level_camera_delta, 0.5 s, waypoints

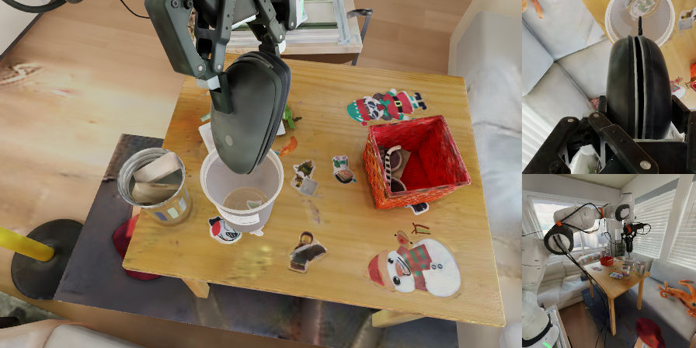R -14 248 220, 16 89 -42, 67 22 71, 66. Camera 557, -1 89 46, 100 1 0

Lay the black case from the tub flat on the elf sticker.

R606495582505458552459
